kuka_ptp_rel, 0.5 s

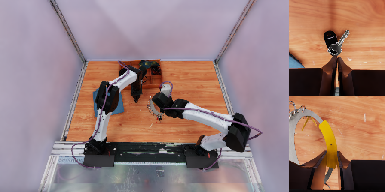R joints 56 79 58 -37 34 35, 237 -86 141, 70 6 -71, 16 -98 7, 18. L joints -30 128 105 -67 -1 -27, 338 94 45, -1 1 -100, -5 -100 -1, 3. Camera -167 19 944, 51 2 -86, 1 -100 -1

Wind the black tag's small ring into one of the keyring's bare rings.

R: GRIP(0.0)
L: PTP_REL {A1 -0.39, A2 -13.53, A3 -11.34, A4 12.06, A5 -1.23, A6 5.07}
L: GRIP(0.0)
